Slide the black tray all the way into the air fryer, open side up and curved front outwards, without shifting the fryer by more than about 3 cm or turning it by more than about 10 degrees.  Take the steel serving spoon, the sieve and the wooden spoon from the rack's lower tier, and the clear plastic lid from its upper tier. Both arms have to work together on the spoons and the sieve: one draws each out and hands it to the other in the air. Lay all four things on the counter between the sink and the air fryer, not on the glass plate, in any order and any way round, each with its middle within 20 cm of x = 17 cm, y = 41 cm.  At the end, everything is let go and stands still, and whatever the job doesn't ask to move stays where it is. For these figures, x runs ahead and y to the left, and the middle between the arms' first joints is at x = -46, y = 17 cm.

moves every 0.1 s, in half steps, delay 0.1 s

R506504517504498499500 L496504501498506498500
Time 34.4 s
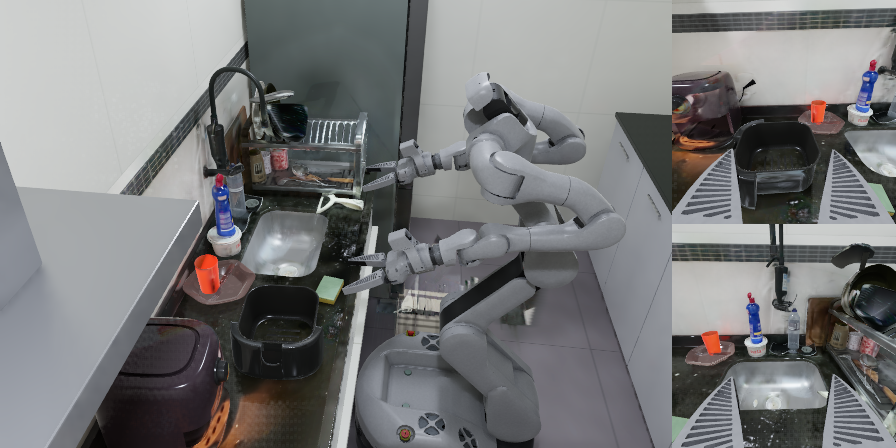C535 R519765708407533515515497599119e677715666 L502766576409539512514503599119e662712552

R513510535510494499500 L494508501498510498500
R526520569520488497490 L487512508495522497493
R535526594525484494490 L483522508491532495493
R539530608529482494486 L479524511491538495490
R540530612532480496492 L477524511491538493494
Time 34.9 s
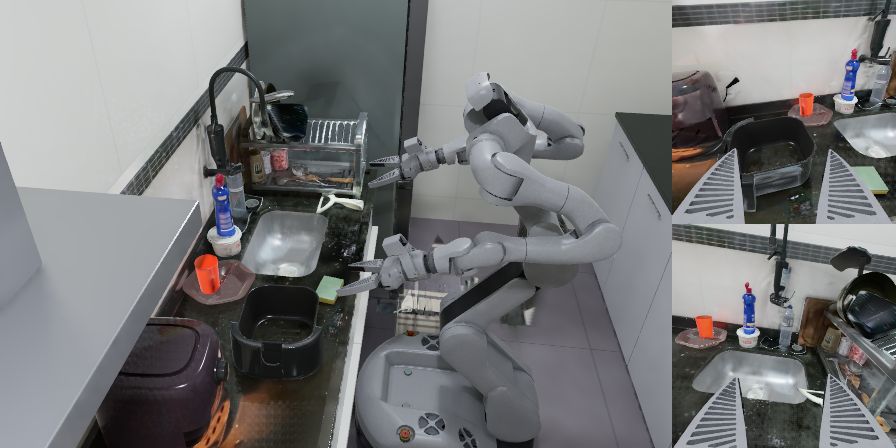C535 R526771727407534512505479598104e677718675 L500770577414543528535508593108e656716543

R540532614532480496487 L475524511491538493490
R540532614532480496492 L475524511489540495494
R538530614534480495487 L475524510489540495490
R536530614534480495492 L475522510489538493494
R528526611530480496488 L475522508489538493490
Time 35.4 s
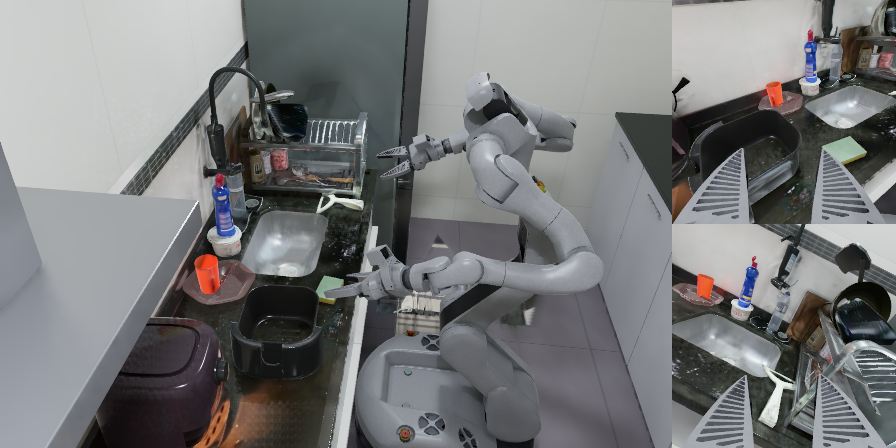C535 R538780756407536506487452587082e674724693 L495777579431552550564512576091e638721525

R517522611530482496493 L475522506489540493494
R498518603528486496500 L475522506489540495490
R485512597524488499500 L474520504489538495494
R472508591520488499500 L475520506489538495491
R466504590520490499500 L472518504489540495494
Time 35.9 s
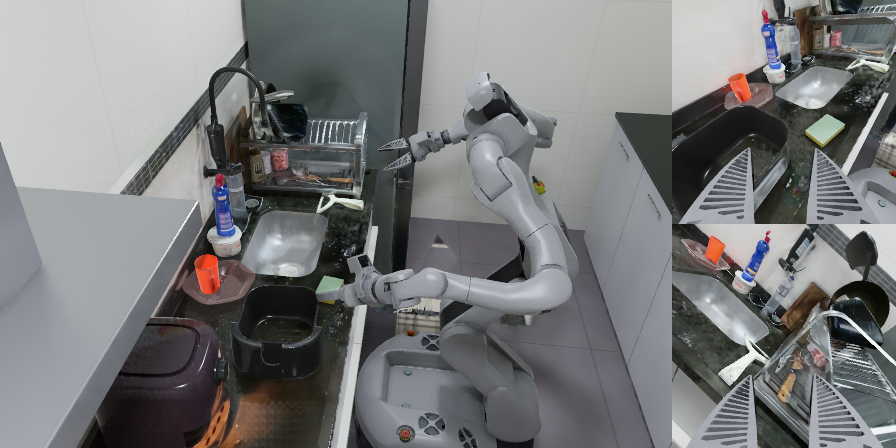C535 R539786782408539503475435572075e664731712 L490785581454561565586513549075e613719511

R448498564514494500500 L472518504489540495490
R437496541508496501500 L470516500488538498493
R430498520 L467512498488538498490e372444481
R427498514 L467512498490538497494e365434490
R424498508 L465510493488538498491
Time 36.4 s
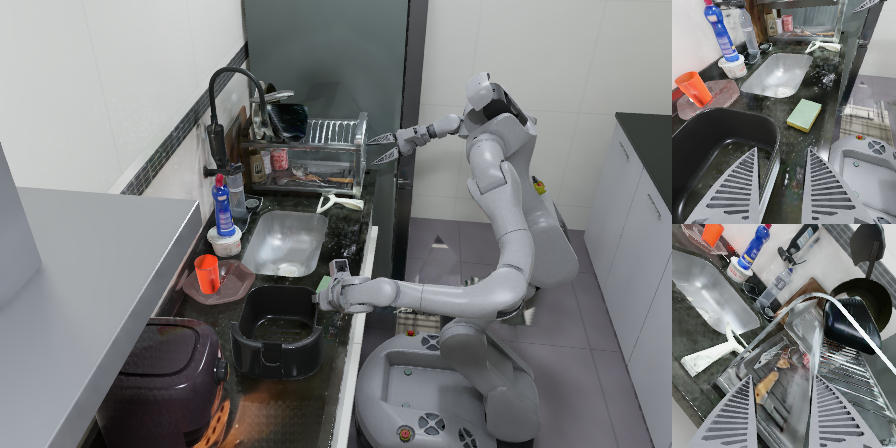C535 R525786792408539503473431567075e652736723 L488793583483569571598509515058e585712506

R424496508 L460504491488536500494
R431496510 L453486492493524505495
R437496511 L453478492495514507500
R449496509 L477488497499506504500e470482504
R455496508 L486490500e484474500
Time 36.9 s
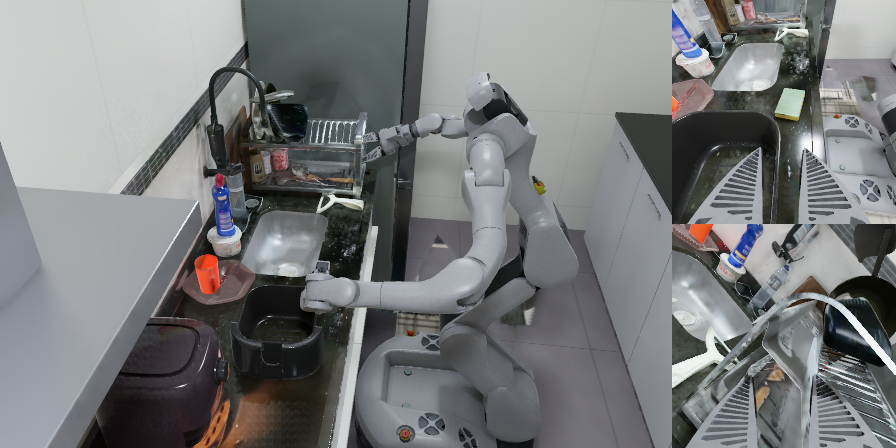C535 R509786793408538502473431567075e643738728 L483795583498573569600507495050e566707508

R469500506 L491494495
R478498505 L495496497
R490500503 L496498499
R496502503 L500500500
hold
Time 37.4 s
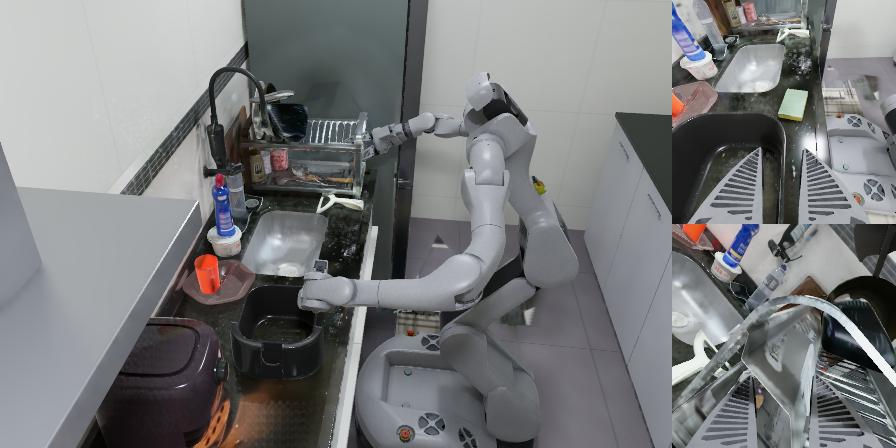C535 R505785794408538503473431567075e640739730 L482794582497573568600509495050e565705508

hold
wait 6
R499506496
R499508494
R499506496
R499504496
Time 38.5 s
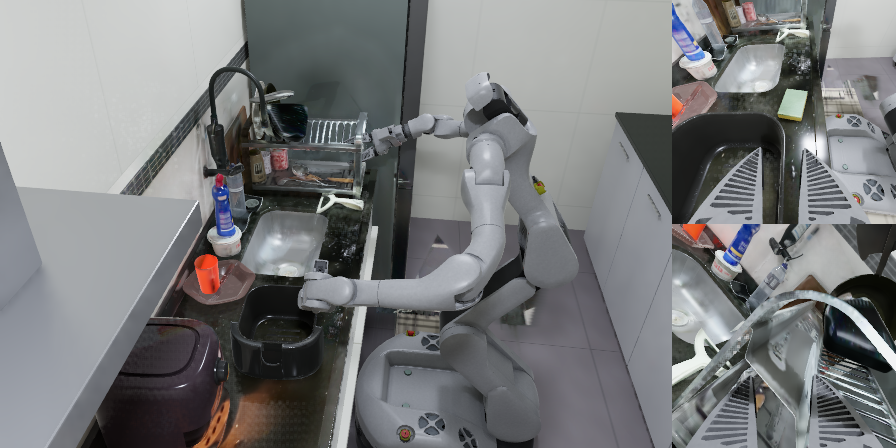C535 R504787793408538503473430567075e640739730 L482794582497573568600509495050e564705508

R501504496
R501506494
R501506494
R507506493
R513506492
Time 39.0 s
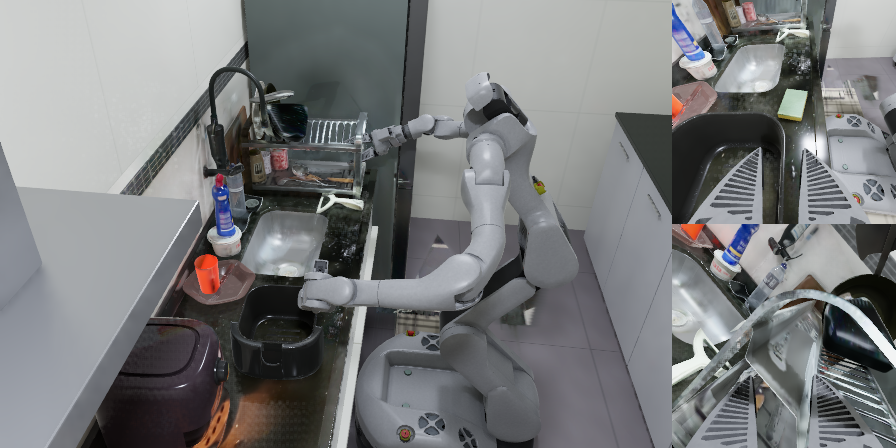C535 R504787793408538503474430567075e640739729 L482794582497573568600509495050e564705508

R525508490
R533508489
R535508489
R535508489
R535508489
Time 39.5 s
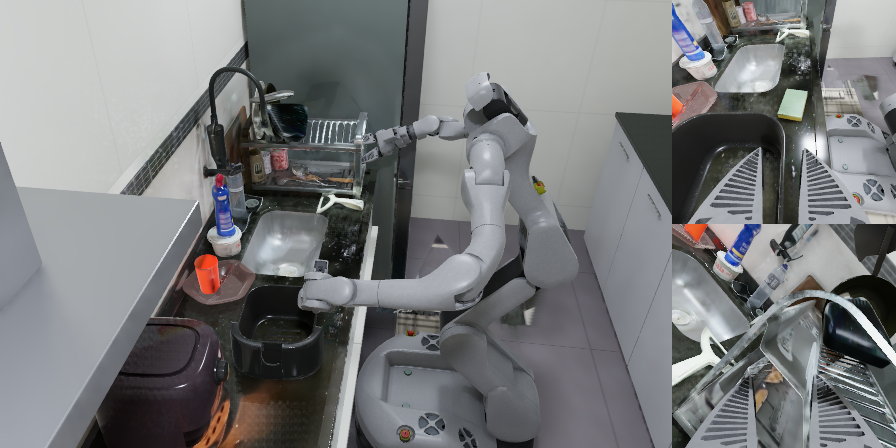C535 R510787793407538504474430567076e644739727 L482794582497573568600509495050e564705508

R535508489
R535508489
R537508489
R537508489
R533508487
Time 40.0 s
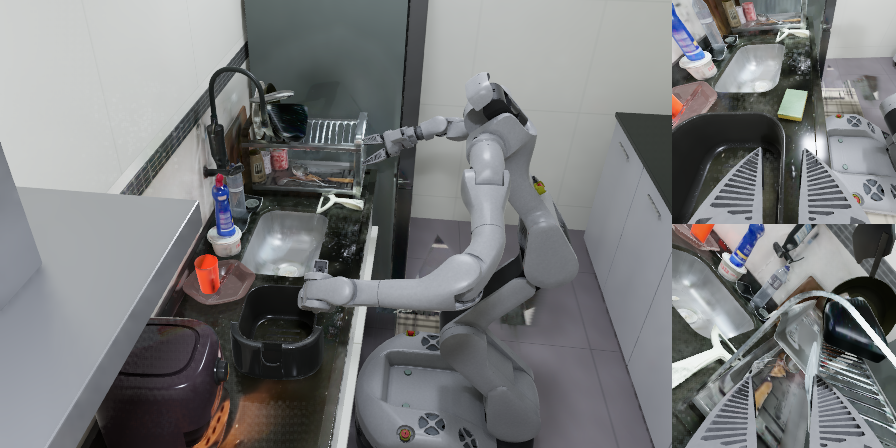C535 R518787792407537504474430567076e648737725 L482794582497573568600509495050e564705508

R523508489
R521508491
R521508491
R521508491
R519508491
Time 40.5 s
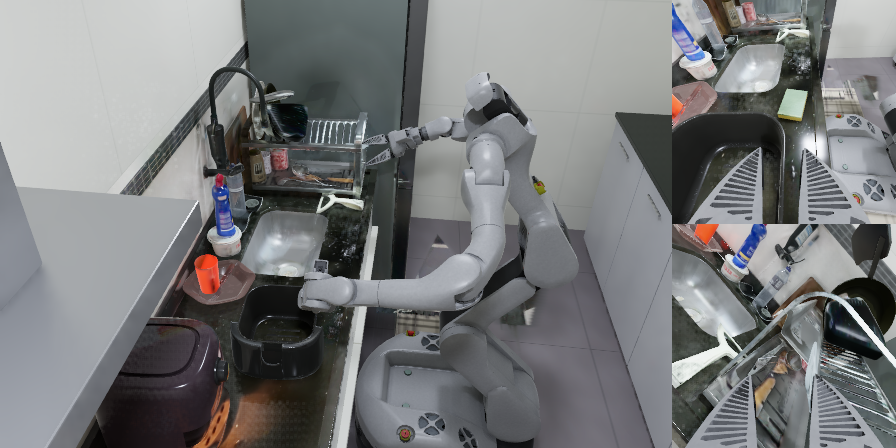C535 R521787791407537504474430567076e650737724 L482794582497573568600509495050e564705508

R517506494
R515506494
R517508492
R515508492
R511508492
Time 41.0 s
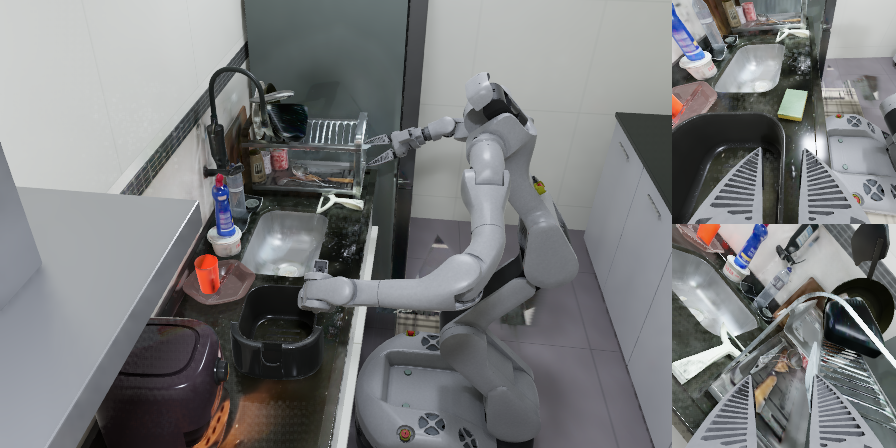C535 R524787791407537504474430567076e652736723 L482794582497573568600509495050e564705508

R509506493
R507506495
R507506495
R500500500500500500500
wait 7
R502498502500502502500 L500510500
R503494504503502504500 L498520500
R505486509505506507500 L496542501498502500500
R504476514506512513500 L494558501498504500500
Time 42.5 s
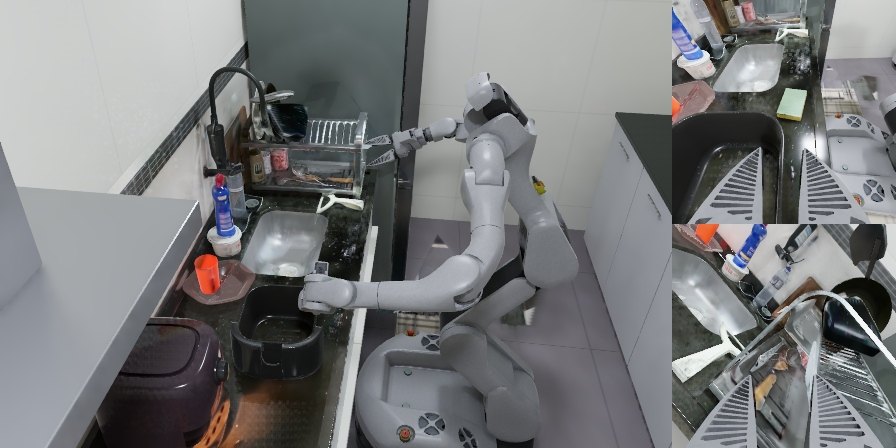C535 R525787792407536506477429566076e653737720 L482799583498573568599508494050e563707509

R502468514509518519489 L490560503e470528518
R504470512509520521489 L489556506500504502500e468522519
R505474507507520521488 L482544502
R503476508507520521494 L484540504
R501482506506514515494 L493532505
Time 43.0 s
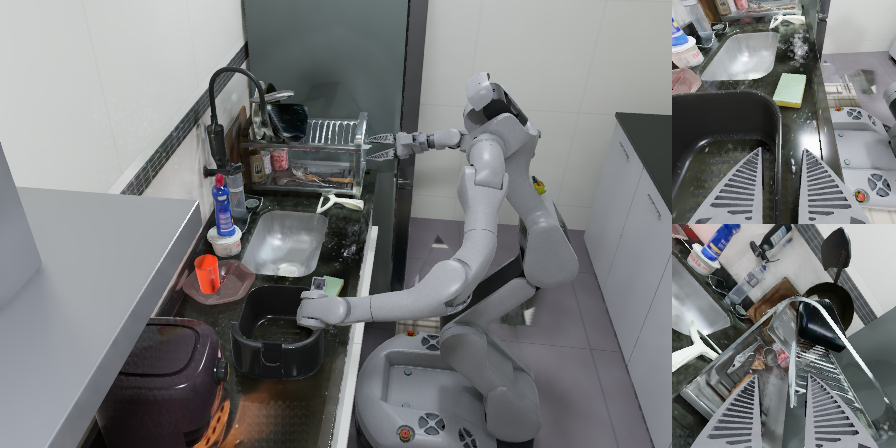C535 R525781795405519524500422562057e654742710 L481812584500573568599509491050e558713512

R501486504504510512500 L496522503e483496506
R500490502501504506460 L498512498500500500460e486488502
R498494498500502502460 L489496491500498500460
R498494498500500502464 L493496495500498500470
R500496500500500502488 L500500498500500500493
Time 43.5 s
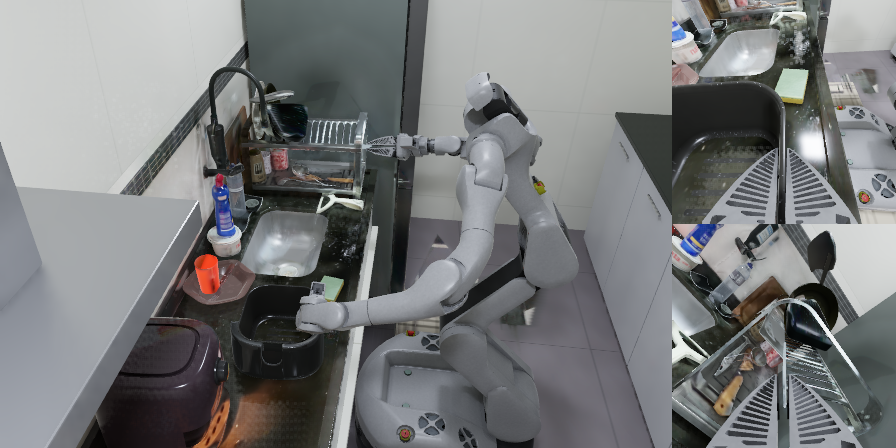C535 R525779796405515528506421561003e654744706 L481815584500573568599508491007e556714514

L500500498500500500494
L500500500500500500494
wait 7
R504496501 L500492498
R508494503 L502484498500498500494
R535492503 L501466496500494500494
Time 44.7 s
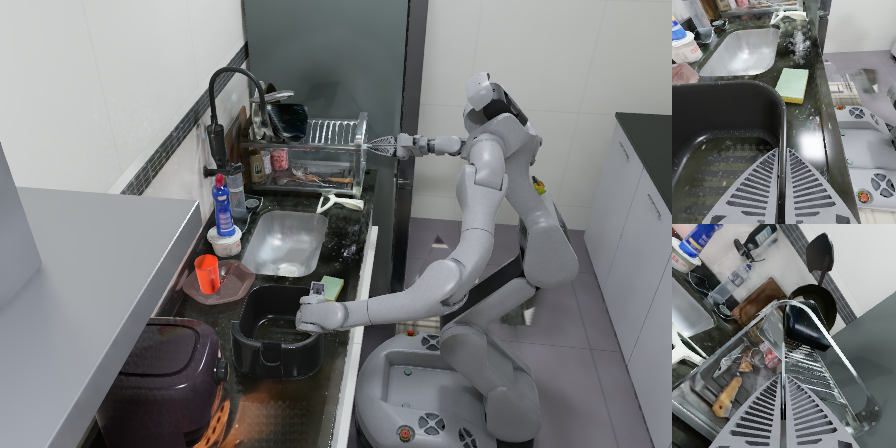C535 R526779795405514528506421561003e655743705 L481814584500573568599508492007e557711512

R559490506 L501452492500490500494
R583494505 L505460479498480500494
R595496501 L510474468498472500494
R591498489499500496498 L520498455497464496494
R582500479501498496498 L525512446497456494494
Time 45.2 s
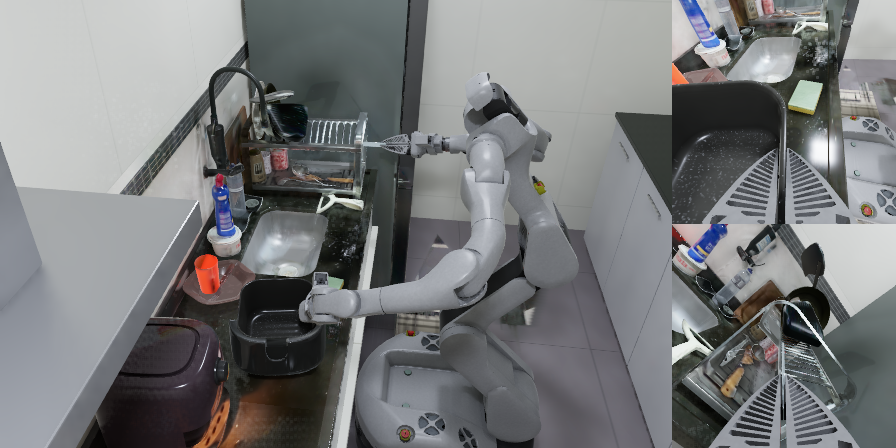C535 R543777794405514527505421561003e662738702 L478803580483571568598510514007e566700507

R551504444503492492498 L526522440495454495494
R529506419505488489498 L530530437497444492494e623522471
R506508398507484489498 L530540423499434490494e643548468
R494512386506484487498 L523540402499428490494e644554474
R478512384507482489498 L519544402498436488494e608542489
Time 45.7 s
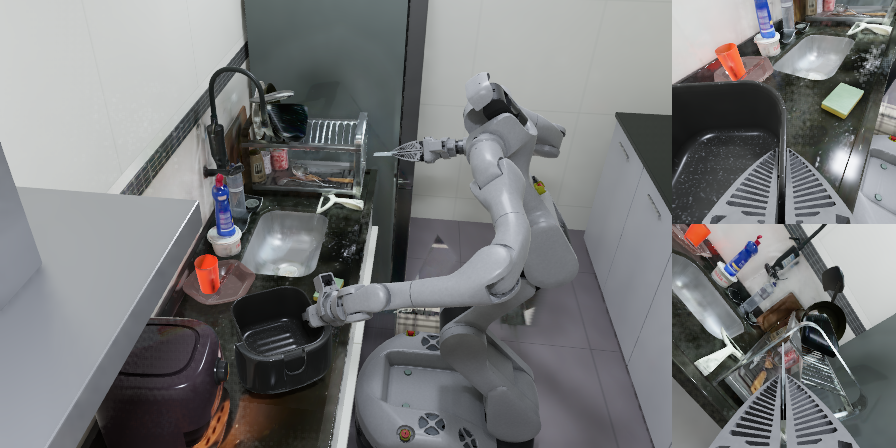C535 R548778772404521516491418557002e669731694 L475802565457572554584511553007e582696503

R470514389509482491498 L496522430501448494494
R453516391511480492498 L467500436502450500494
R439514395512478496498 L460498431500450500494
R427514397512476498498 L452496428500450502494
R417514396514476500498 L443490427501452504494
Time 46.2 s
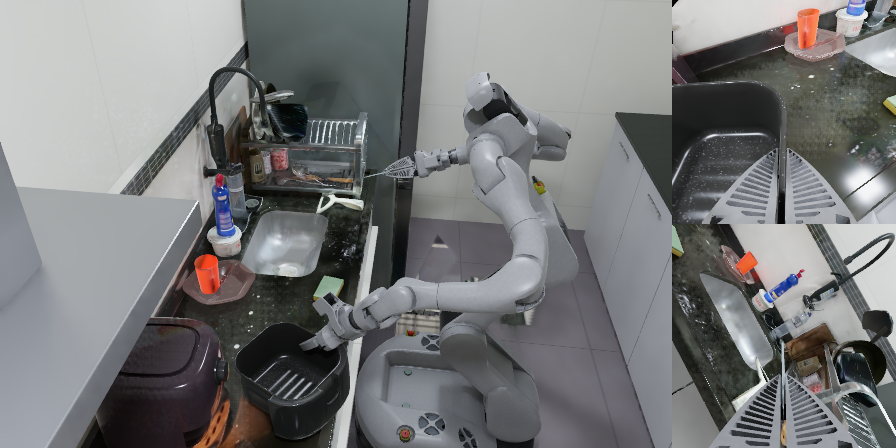C535 R536784743404527498475415547002e670731688 L470806546439574530551508585007e596705503

R413514397516476502498 L441492425500452502494
R413512399514476502498 L437490422498454502494
R411510399514476502498 L435488422498456502494
R411512399516476502498 L435486422499458504494
R411512399516476502498 L448484445501470504494
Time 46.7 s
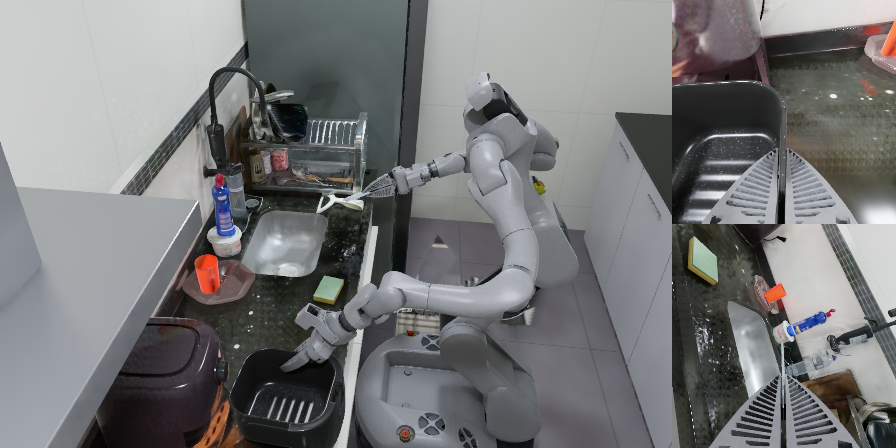C535 R516790714406528480467410529002e662740689 L457807527433574503514508599007e593715506

R410512401514476502498 L463486463501480504494
R410512401514476502498 L479490481500490502494
R410512401516476502498 L489494493
R410512403516476502498 L494496497
R406512406514476502498 L497498496
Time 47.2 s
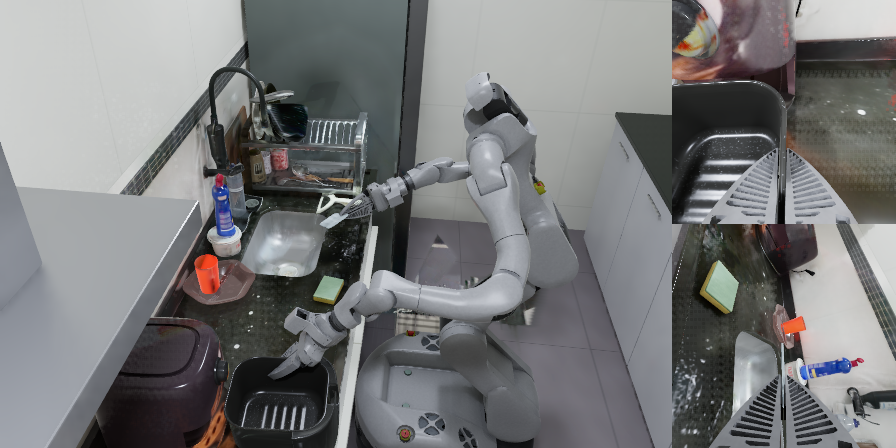C535 R495795685413532462462408509002e647751693 L453806523432574498505507600007e590719507

R406512406514476502498 L497496496
R404512406516476502498 L497496496
R407510412516478502498 L498498498
R408508416514480502498
R430502445510486503498
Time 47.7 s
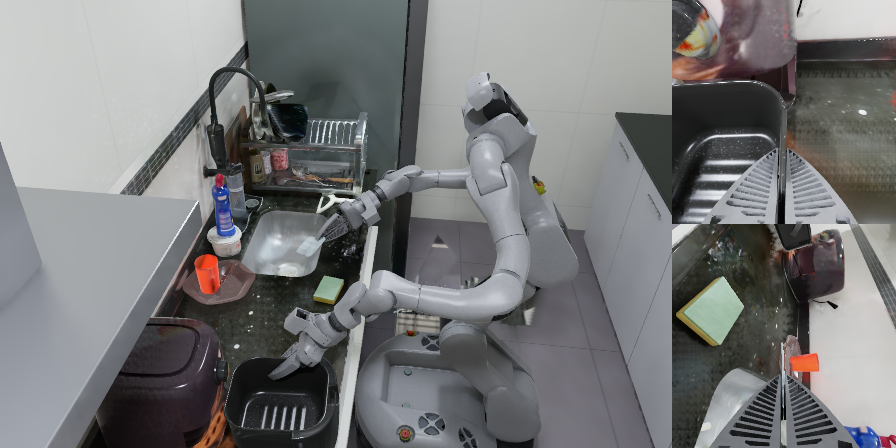C535 R476801658424538447461408490002e627760697 L453806522432574498505508600007e590719507

R449498471506492503498
R474498489
R490498499
R497498505
R497500505
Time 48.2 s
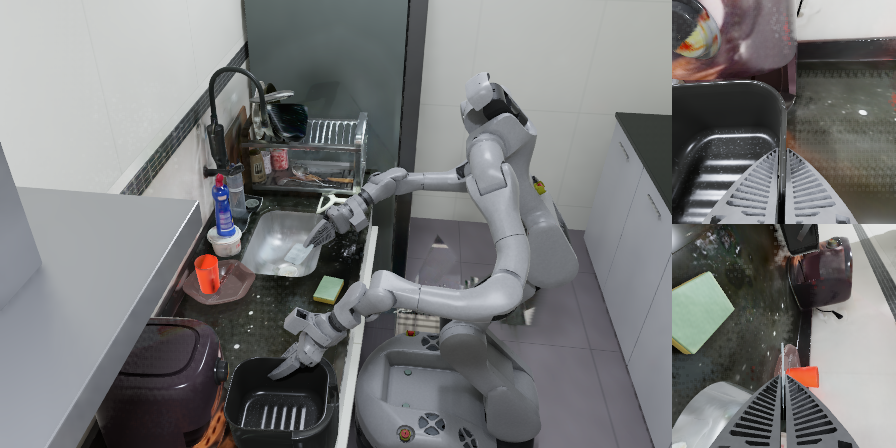C535 R469801654425539446463408486002e616762697 L453805522432574498505508600007e589719507

R497500505
R499500504
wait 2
R493504491502498502498 L496500499
R487508480504496501498 L494500499
R473516449505490503498 L490500497
R462522433505486503498 L486502498
R453522424505486505498 L482500499
R449520422505486505498 L479498497
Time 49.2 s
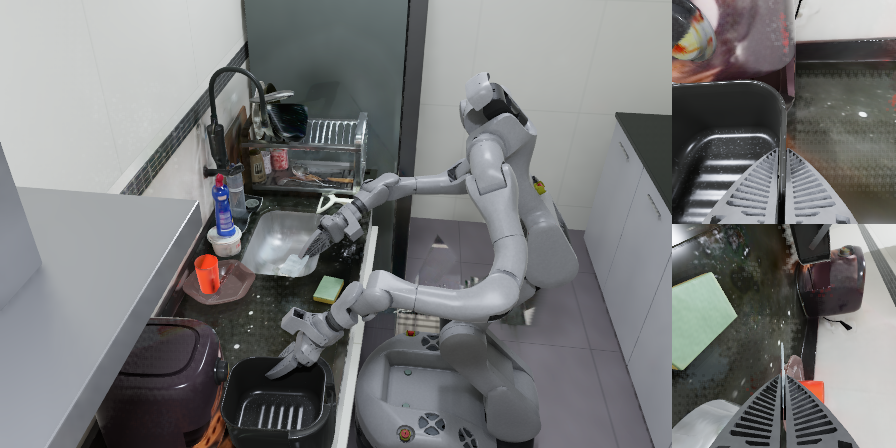C535 R464808642430541441466409478002e607763695 L450806523432574498505508600007e587720508

R454524430505486505498 L479498497
R457528439505488505498 L481500497
R467540452503494504498 L482498499
R477546465 L484498498
R485542482 L482498499
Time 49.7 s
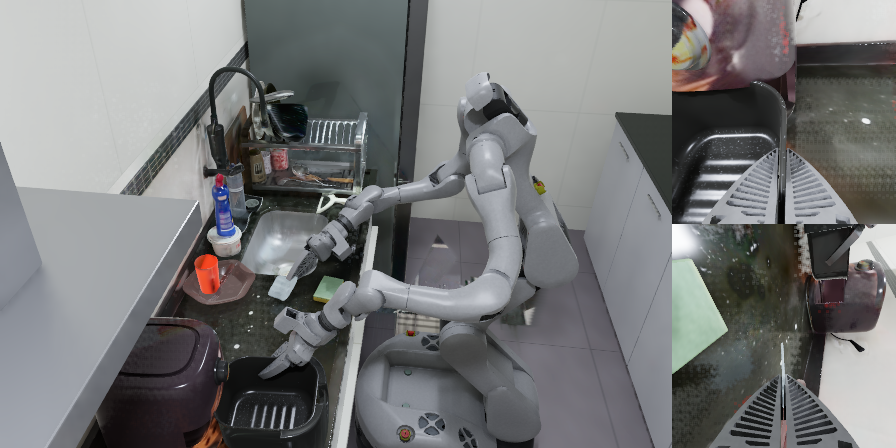C535 R456819628434541437470409471002e594763692 L445805523432573498505508600007e583720508

R489532491 L480502499
R491518495 L477500497
R495510497 L475498497
R496502499498500500533 L473498496
R496498499498500500533 L469498498
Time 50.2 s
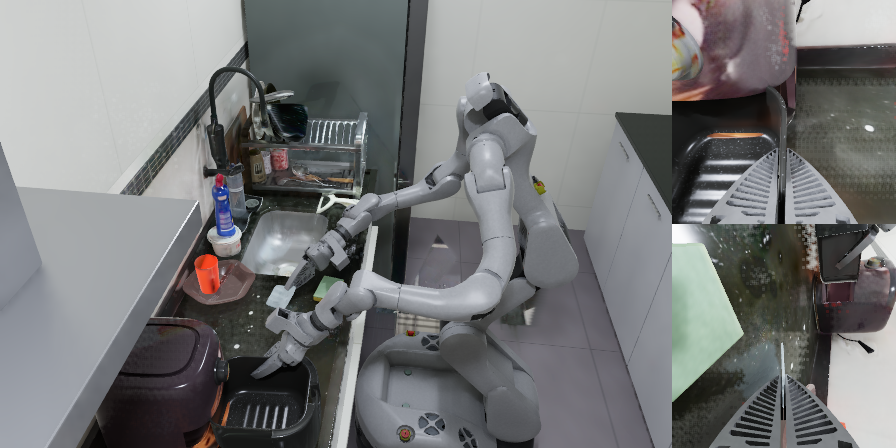C535 R455824627434541437470409472012e592762690 L440806524432574498505508600007e577720509

R497494496498500500523 L467496496
R499494496498500500505 L465494497
R508494503 L463494497
R515494508 L463496497
R530494528 L461494497
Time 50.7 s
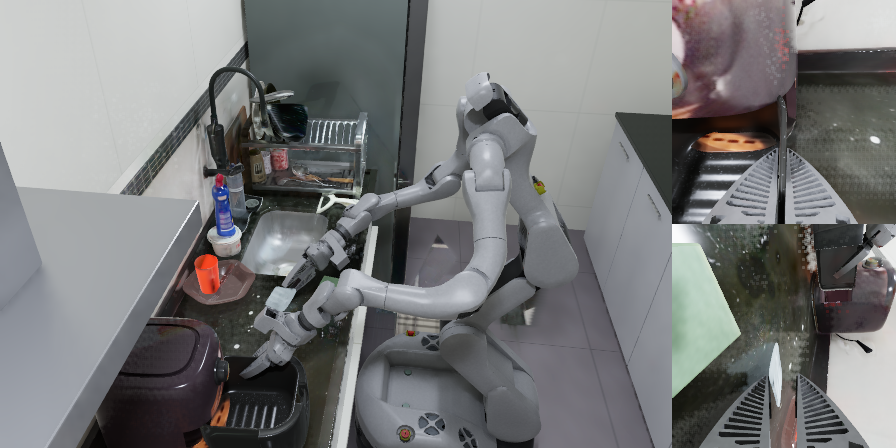C535 R456823627434540437471408473034e594762691 L432806524432574498505508600007e570720511

R541488545 L464496499
R544466556493510495500 L464496499
R545446560489520491500 L464496499
R543432563484524490500 L465496499
R541426563482526488500 L466498501
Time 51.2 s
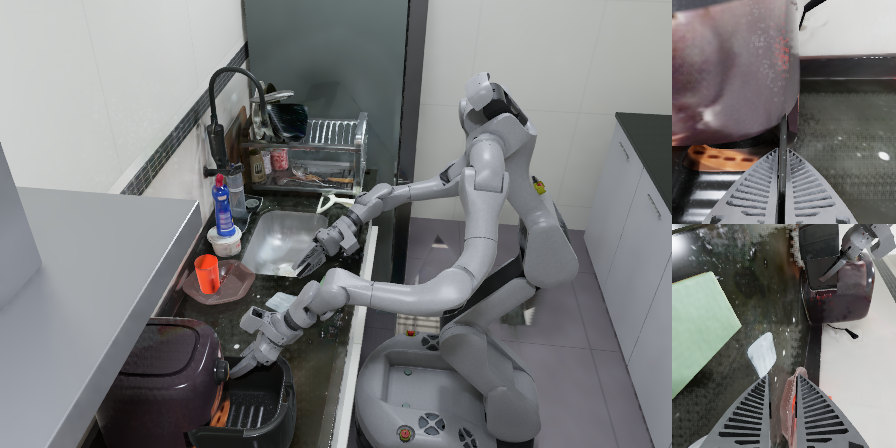C535 R465810640429538441465408483034e608763694 L424806524432573497505508600007e562721514

R538428569483530490500 L472500500
R536430572481530491500 L474500502
R532446588481534491500 L482500500
R526458601481536493500 L488500502
R522480618481540495500 L494502501500500500524
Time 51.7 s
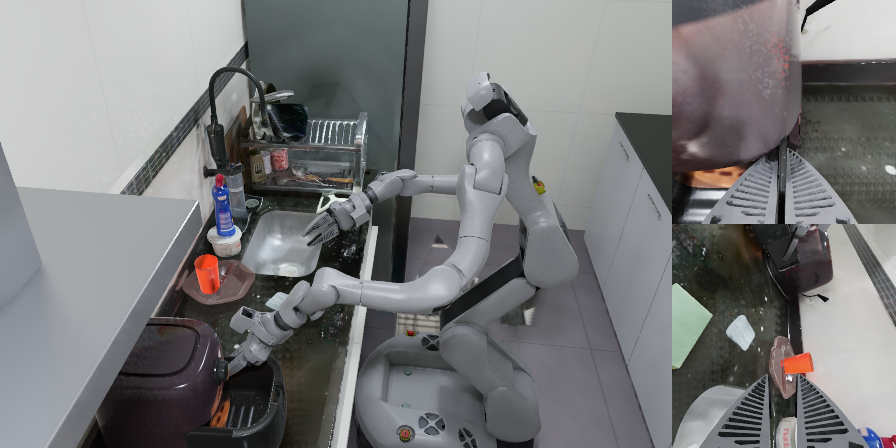C535 R471793660417535457458410509034e626760690 L419806524432573497505508600007e557721516

R518494631483542494500 L498502500500500500524
R515498639483544496500 L500502502500500500519
R514496641483544496500 L504508501
R514498641481544497495 L514498502
R512498642481544497495 L523490503
